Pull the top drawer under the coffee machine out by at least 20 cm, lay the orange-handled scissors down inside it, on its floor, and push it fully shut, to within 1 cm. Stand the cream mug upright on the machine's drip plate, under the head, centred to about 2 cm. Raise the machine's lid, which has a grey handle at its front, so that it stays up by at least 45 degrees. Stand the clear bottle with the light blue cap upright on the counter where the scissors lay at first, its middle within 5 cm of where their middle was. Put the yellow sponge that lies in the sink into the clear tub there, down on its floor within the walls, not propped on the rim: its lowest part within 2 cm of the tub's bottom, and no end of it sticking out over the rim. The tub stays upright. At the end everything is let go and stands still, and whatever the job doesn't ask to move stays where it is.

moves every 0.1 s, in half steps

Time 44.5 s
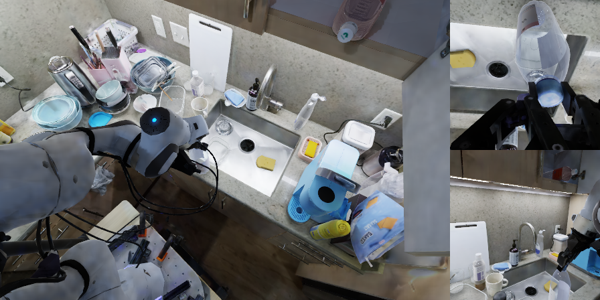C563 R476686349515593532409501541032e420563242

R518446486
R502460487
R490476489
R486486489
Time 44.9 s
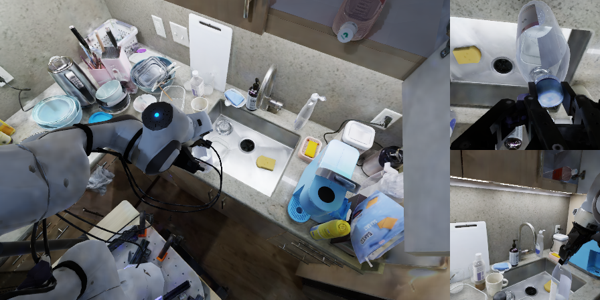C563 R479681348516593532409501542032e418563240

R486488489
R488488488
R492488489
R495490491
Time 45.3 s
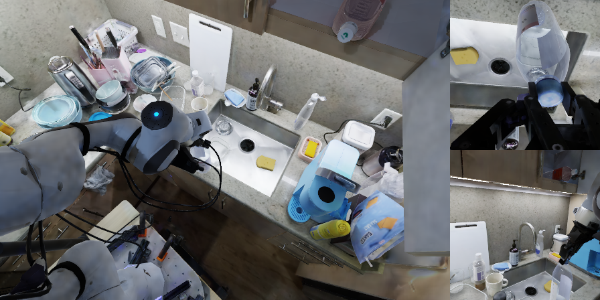C563 R478680348515594532408500540032e417563239

R497496492
R499502493
R500506496
R502506496
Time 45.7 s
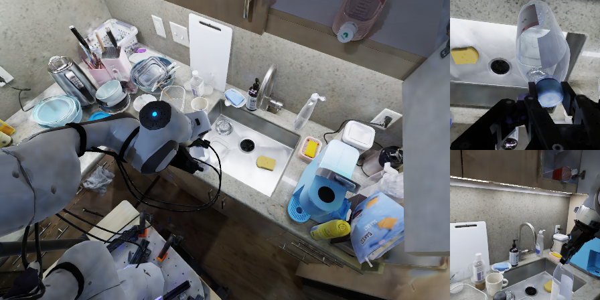C563 R477679347515594532408501540032e416563238

R503504499
hold
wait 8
R517502506500504500490
R531504508500508500490
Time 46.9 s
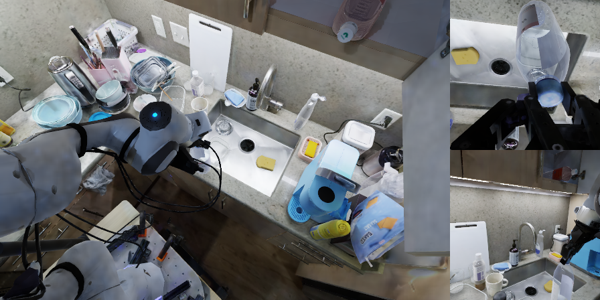C563 R478680347515594532408501540032e416563238

R574508516500516500490
R610512526500526500490
R646514539499534502490
R665518548500540504490
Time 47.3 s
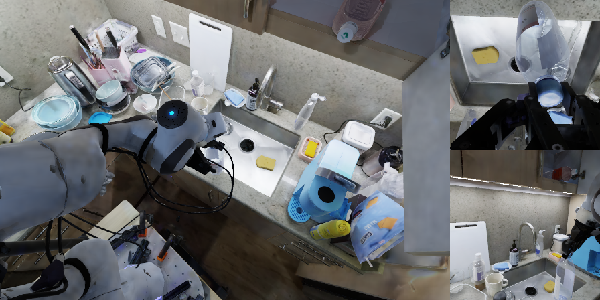C563 R495680346522593528414505550032e425563243

R676518545501550507490
R679516538505558509490
R674510513505570509490
R669504490505578509490
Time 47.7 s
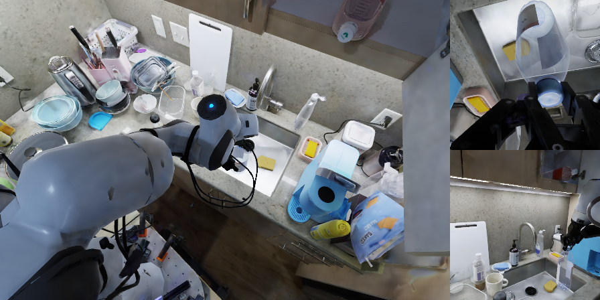C563 R522683347528593523432503573032e446565248

R658496463502584505490
R646490446498586504490
R632484433497586501490
R622480430497586501490
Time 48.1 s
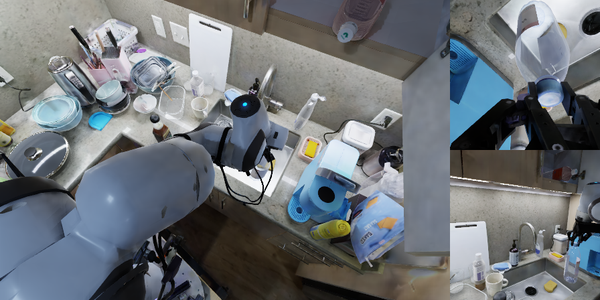C563 R544682337533594510468501595032e457568248

R615482431497580501490
R610484433497576501490
R604498441496556498490
R599510450496540498490
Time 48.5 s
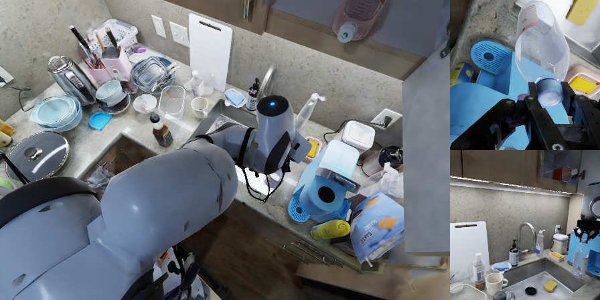C563 R560681325534594499500501600032e462570248

R582518464496524500490
R566518474496516500490
R543510490496510500490
R524500501496508498490
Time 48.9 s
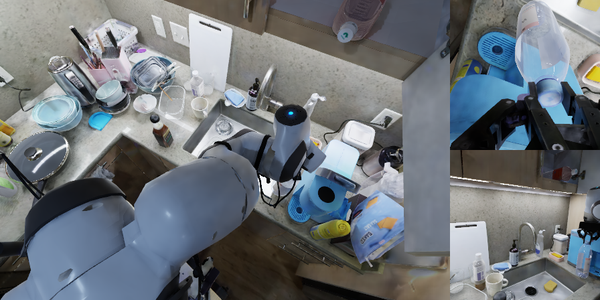C563 R569685320533594497507501600032e468573248

R513492504496506498490
R507488503496506498490
R507486503496506498490
R505488503496506498490
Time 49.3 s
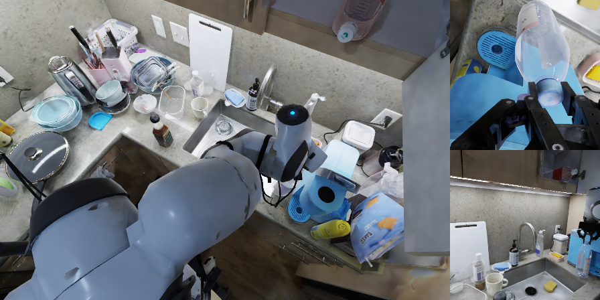C563 R570685321533594497508501600032e469573248

R505490503496504498490
R503494504
hold
hold
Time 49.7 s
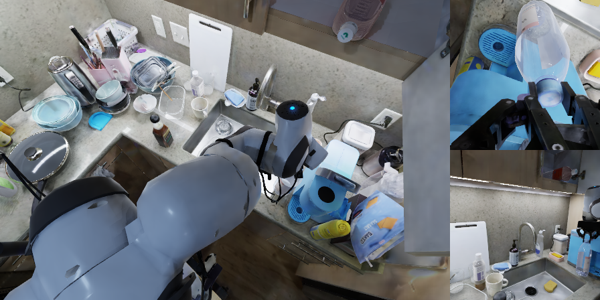C563 R570683321534594495509502600032e469574249

hold
hold
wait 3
R501508498
R504518497
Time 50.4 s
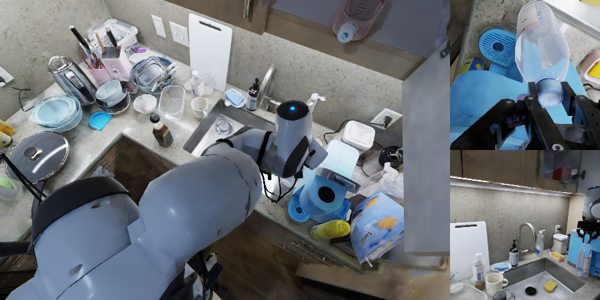C563 R570684321534594495509503600032e470574249

R505526498
R505530498
R507528499
R508524502
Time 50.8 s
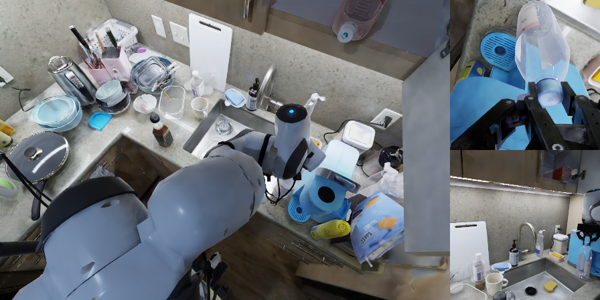C563 R570688320533594493509504599032e471575249

R510514503
R507510503
R505510503
R505510503
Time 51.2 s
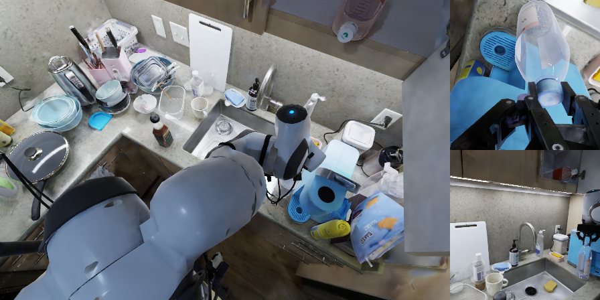C563 R571688320533594493509504599032e472575249

R505510503504500497523
R505510503504500497523
R503510504503500499523
R499508502503500499516
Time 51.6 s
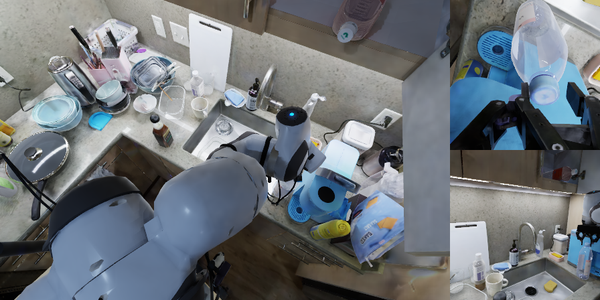C563 R571690321534594494509503600051e472576250

R497502501501500498507
R498496499
R496494498
R495494496
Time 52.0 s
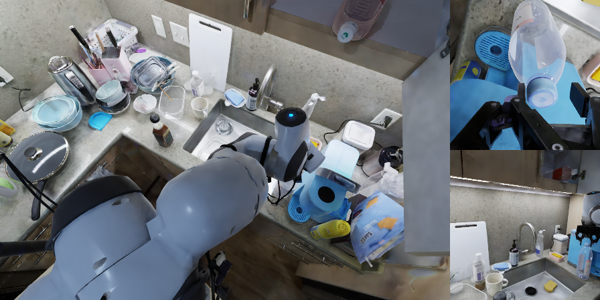C563 R572690321534594495509502600055e473576250

R496494494
R496494494
R496494494
R495496496
R495498496
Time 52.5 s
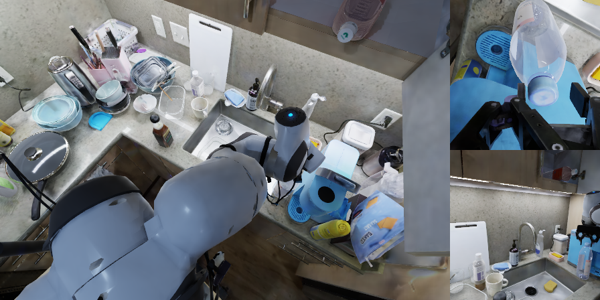C563 R571690321534594495509502600055e472576250

hold
hold
hold
hold
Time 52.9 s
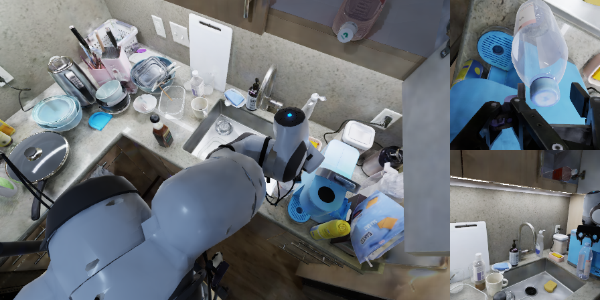C563 R571689320534594494509503600055e471575250

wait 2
R497486501
R490472502
R477450507501500503500
R461436512
R436448536502504510500
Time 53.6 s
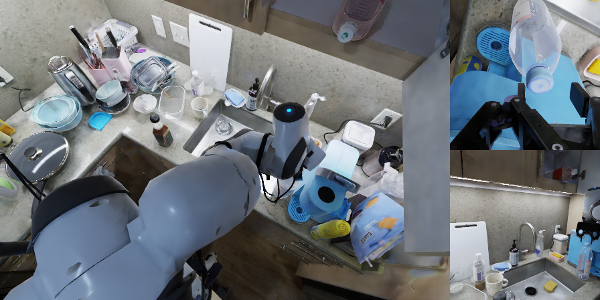C563 R570683322536593496511500599055e468573249

R418466556503506512500
R414502572503506517508
R420530579503510517508
R437578585505512518520
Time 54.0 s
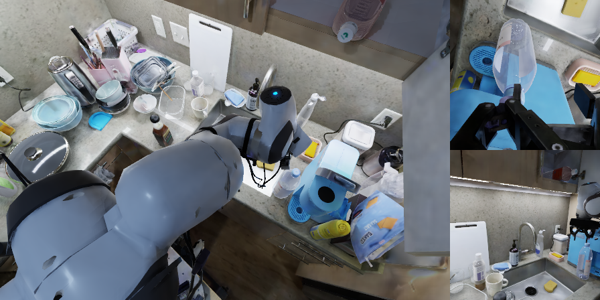C563 R559681332533595497513499599064e465573252

R454618596507514519513
R476652600507512519519
R499672604507512517511
R519684603506510514511
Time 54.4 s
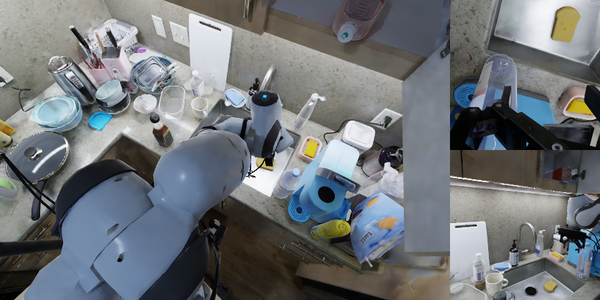C563 R551701344525597498519497598084e473581260

R529688601507510512505
R535688599506510512500
R535686599506510510500
R536686600506510510500
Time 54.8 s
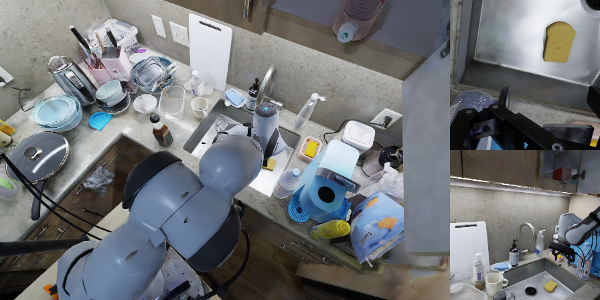C563 R552727355519598499524496597087e485599271

R536686600505510507500
R536678595505510507500
R534670592505510507500
R531634575506508505500
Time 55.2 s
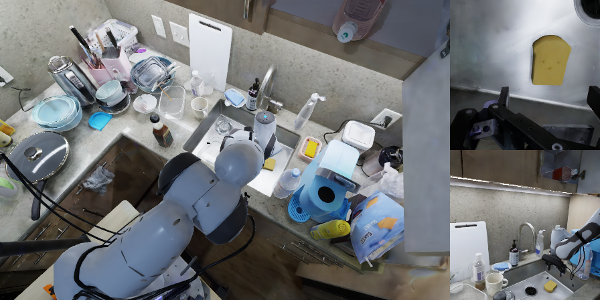C563 R554751365516599500527495596087e490621281

R529602560506508505500
R525560541505506504500
R522530528503506504500
R516512517
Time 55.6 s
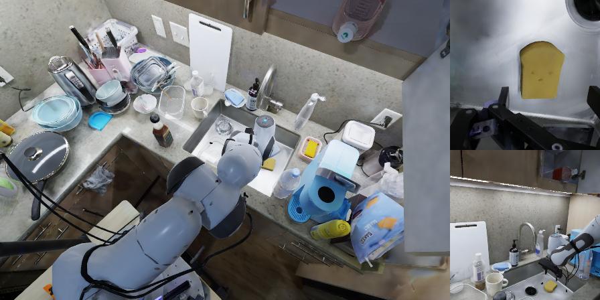C563 R556761371516599502529493596087e491633284

R511508510
R505508507497502505500
R503510504497502505500
R504510506
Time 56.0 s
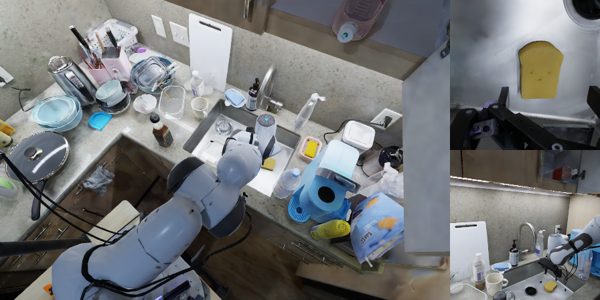C563 R556761371515599501530494595087e490635285

R506506505
R509502504
R508498502
R504496500
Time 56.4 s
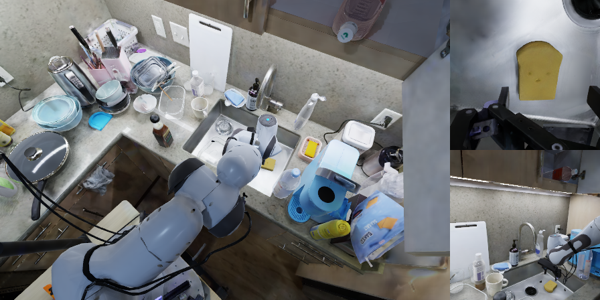C563 R557762372514599502530494595087e490637285

R500496500
R498496499
R496498498
R496498498
R496498498
hold
R499498497
R499498497
R499498497
R499498497
R501514498498500499500
R504532497496502498500
R507570499491502496500
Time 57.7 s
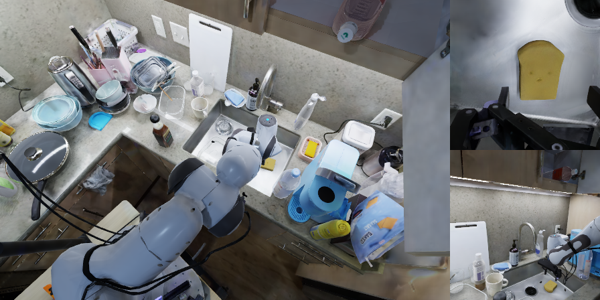C563 R557763371515599500530496595087e490639286

R513604504487504494500
R519616511488504492500
R521616517491504491500
R525596517497502492500
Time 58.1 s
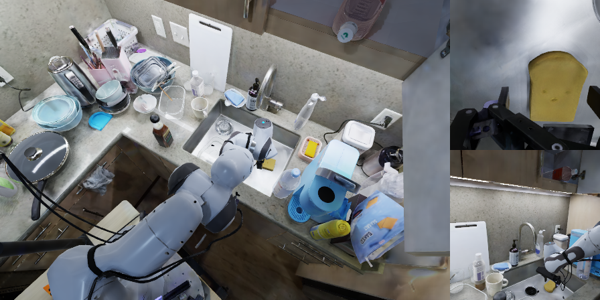C563 R555779368514599490531505595087e485654289

R535572519504502491500
R558520532511502487500
R500500500500500500500
R500500500
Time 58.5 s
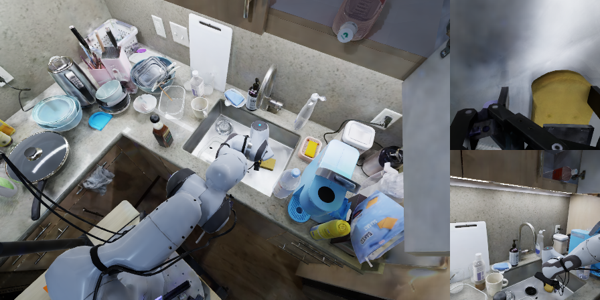C563 R553785370514598489530506595088e482664289

R494504499
R496504498
R499504497
R503504495
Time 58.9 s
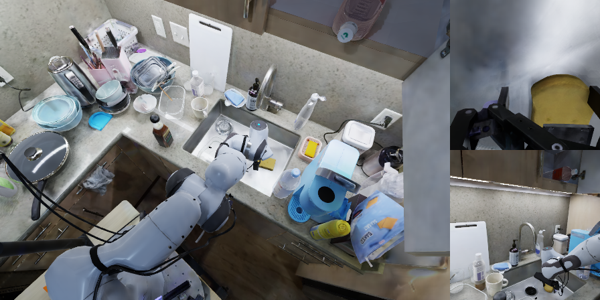C563 R552785370514598489530507595088e481664290

R504502495
R504502495
R504502495
R504502497
R504502497
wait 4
R504502502504500500500
R505500504509502500500
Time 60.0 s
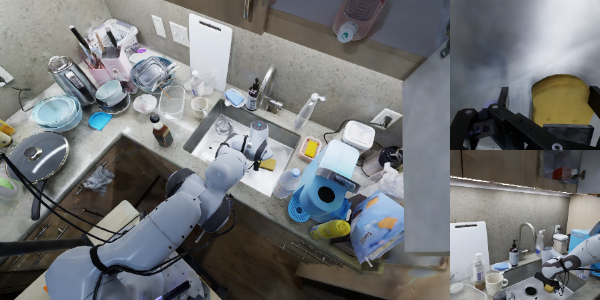C563 R553785369514598489530507595088e482664290

R505498507514502498500
R505498509516504499500
R499494506516504499500
R495488506515506501500
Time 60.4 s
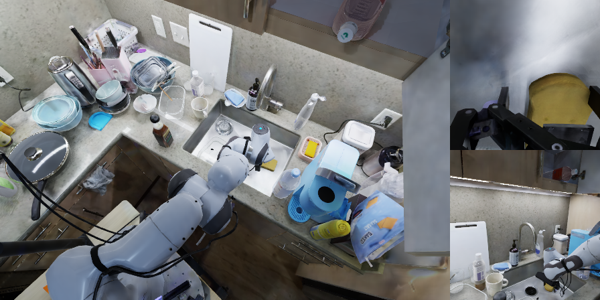C563 R556786371516599495530500595088e483663288

R495486506517506502500
R496486505517508502500
R501490503517508502500
R505494503516508503500
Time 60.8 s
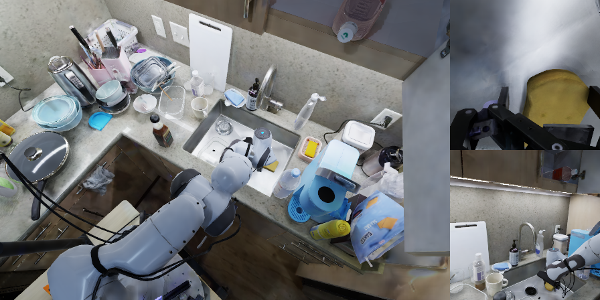C563 R559785371517599502532493595088e486661287

R505496503513506504500
R506496505513506504500
R498496508512504503500
R492498512510500503500
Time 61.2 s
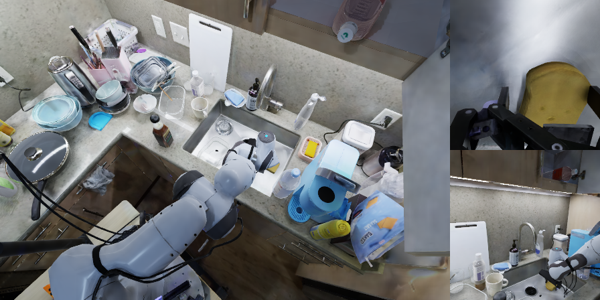C563 R562785370517598505535490593088e487661286

R485500513507500503500
R482500514507498503500
R482500514507498503500
R483500512505498503500
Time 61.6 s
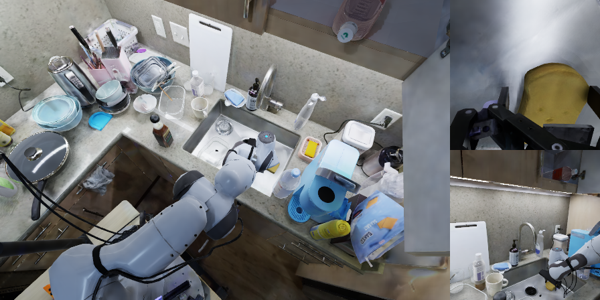C563 R561785370516598506534488593088e488661285

R487500509505500503460
R494498504502500501460
R497496501502500501460
R499496497500500500460
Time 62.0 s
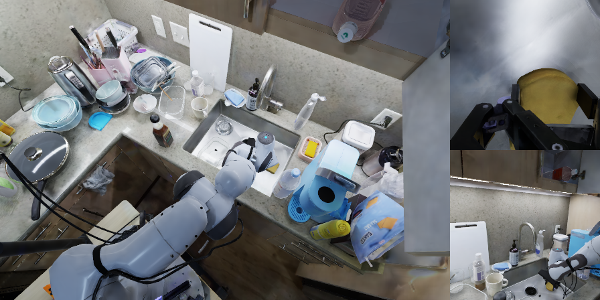C563 R560785372516598509535486593062e488660285

R498498495497500501460
R498500495497500501460
R494506495497500501460
R492512494497500501460
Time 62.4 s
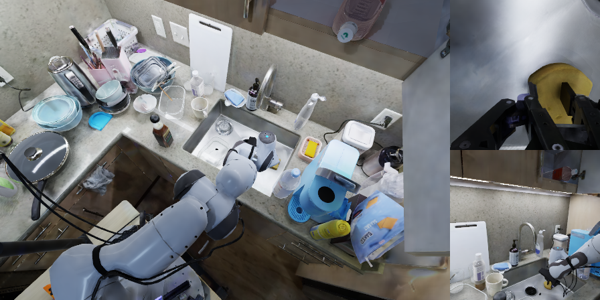C563 R562783372516598509535486593027e488659285

R489516495497498501469
R489516495497498501478
R489516495497500501486
R489516495
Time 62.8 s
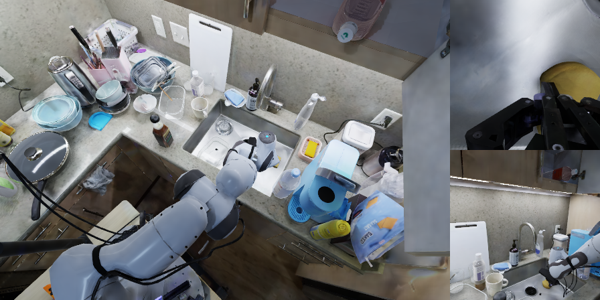C563 R561783372516598509534486593001e488658285

R491516496
R491516496
R491516496
R491516496
R491516496
R491516496
R491516496
R491504496
R491492496
R491474496
R494458499496500498500
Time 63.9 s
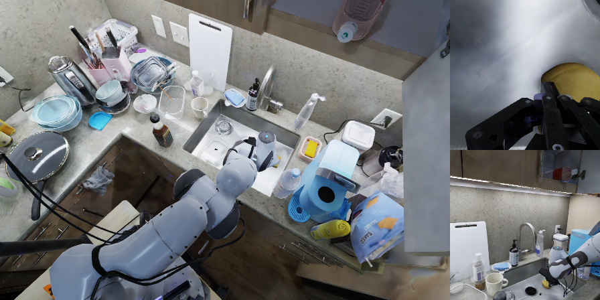C563 R560782372515598508534487593001e489657285

R498456504496496489500
R504458506493494481500
R508468506491490473514
R508478506487490467510
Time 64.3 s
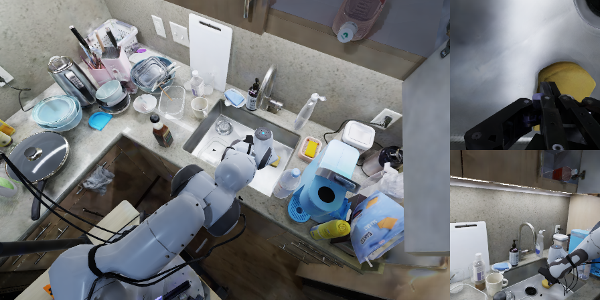C563 R559778373521598508528486595007e488651287

R508482511488490465533
R509484513489490463525
R510484516491490464540
R512484517491492464538
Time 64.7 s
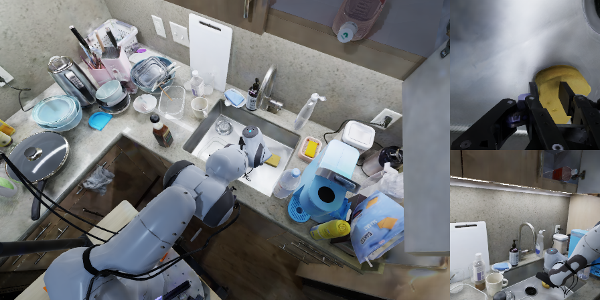C563 R558779375534594505519488597034e483650292

R510484520492492465540
R510486525492490465538
R512494526495492469540
R516502526498494472532
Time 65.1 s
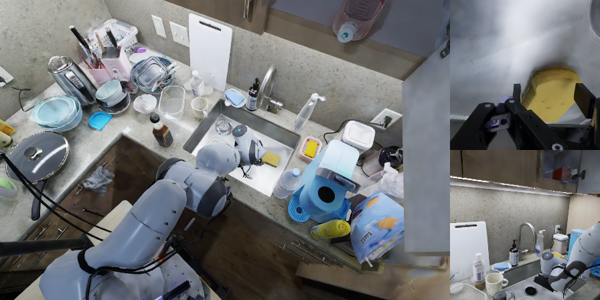C563 R558779376545589502513492599068e478651296

R522508524501496480524
R530512525503498484516
R531504528504498487507
R529498527506498487500
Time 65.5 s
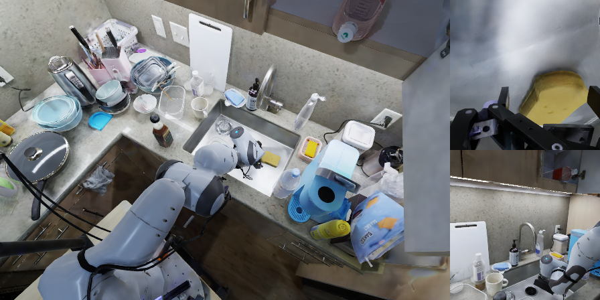C563 R558782375548588501511493599088e476654296

R525494527505500489500
R522490528505500489500
R520488527505500489500
R521490526505500489500
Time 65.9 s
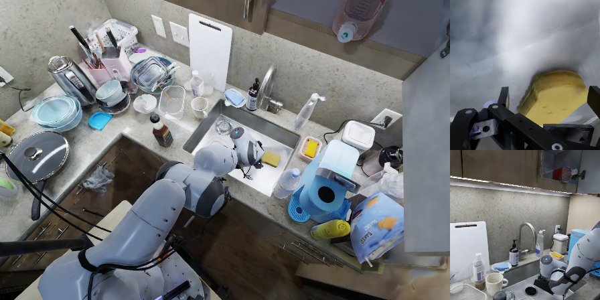C563 R559782376549587502511492599088e476656296

R517488524504500491500
R513488524503500493500
R508486524503500495500
R506486516
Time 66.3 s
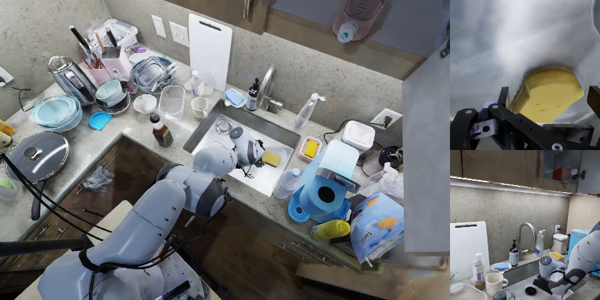C563 R561782378551586504510490599088e476658296

R504490506
R504496497
R501500494
R501500494
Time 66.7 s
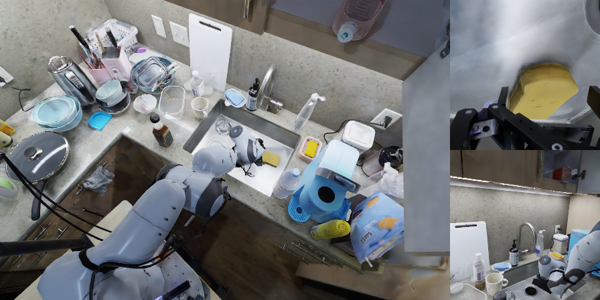C563 R561781379552585503511490599088e476659296

R498500495
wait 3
R500504500
R504508502
R507514503
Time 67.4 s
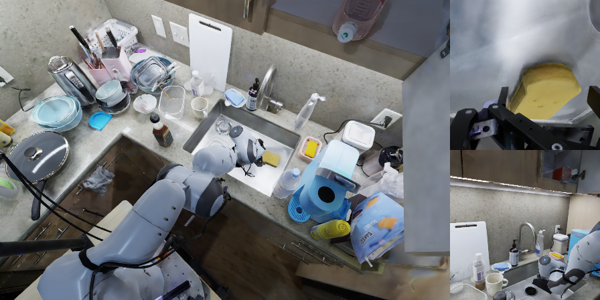C563 R562781378552585502511490599088e475659296

R510518507
R511520510
R511520510
R512520508
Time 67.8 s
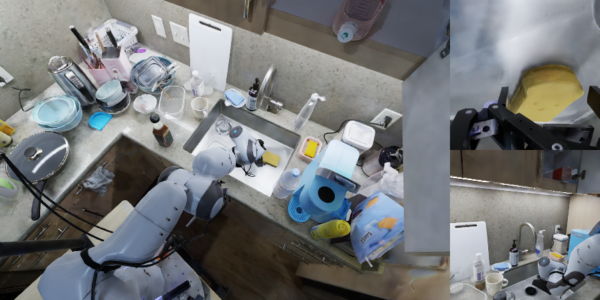C563 R563783379554584502512491599088e475663295

R512520508
R510520507502496505500
R507518508504496506500
R505514509504496506500
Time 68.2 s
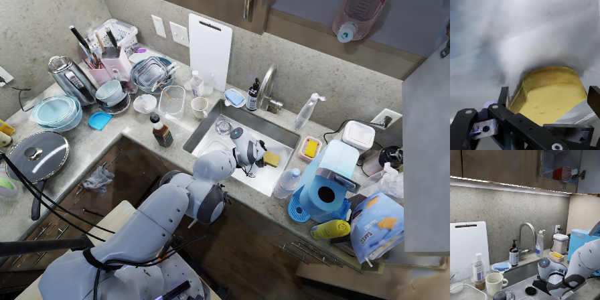C563 R564785379554584502511490599088e475668293

R503510508504498506500
R501508507502498505500
R499506506501498507500
R497506505501498507500
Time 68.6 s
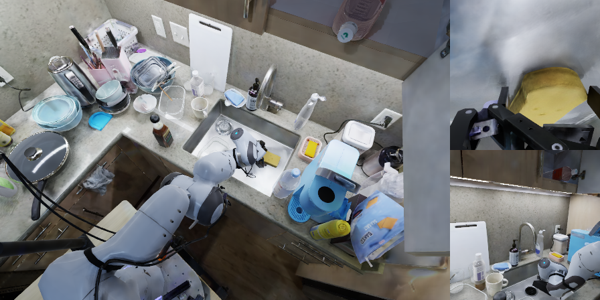C563 R565785379554584502512490599088e475670292

R497504505501498507500
R498504504502496505500
hold
hold
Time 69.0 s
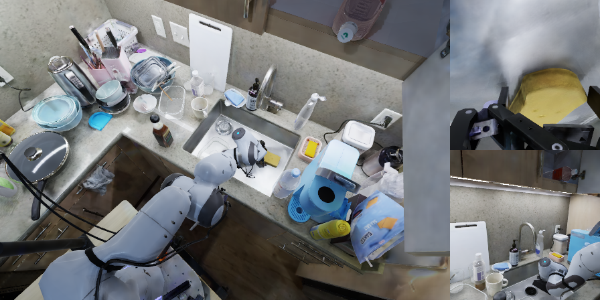C563 R565786379552585503511490599088e476671292

R498502504
R497500505
R498500504
hold
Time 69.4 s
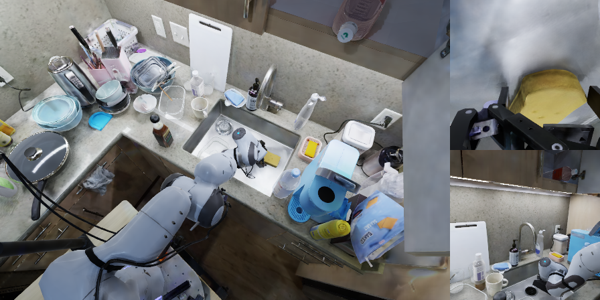C563 R565786379552585503511490599088e476671291

hold
hold
hold
hold
